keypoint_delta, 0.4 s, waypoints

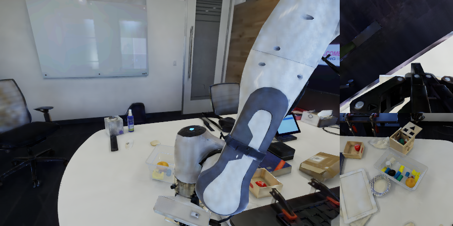R 60 531 389, 1 100 -1, -92 1 38, 1. Camera 669, 1 34 94, 100 -2 0

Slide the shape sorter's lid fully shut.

R511505554494500504502500500
